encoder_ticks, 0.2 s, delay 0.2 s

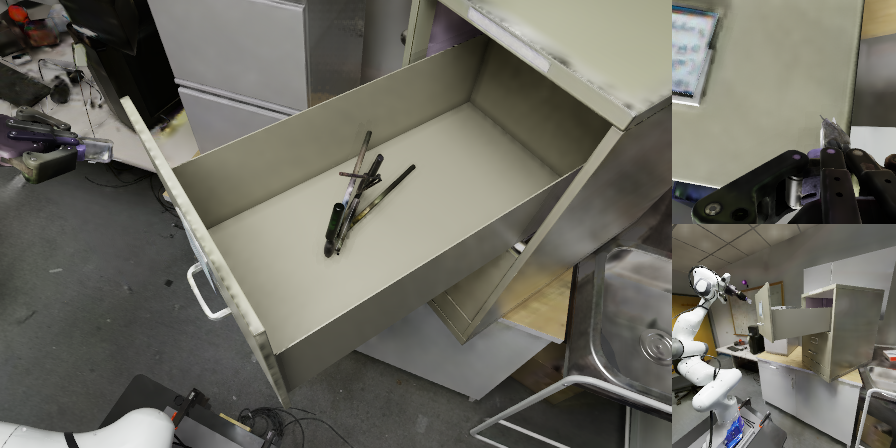R joints -75 -68 22 -89 33 88 -4, 330 80 703, 66 -53 -53, 55 82 -15, 0. Camera 114 -339 1104, 50 23 -83, 44 -90 1
1198,1276,2302,1031,2419,3050,2001,0

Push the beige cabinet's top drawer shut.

1237,1200,2297,885,2452,3032,2014,0
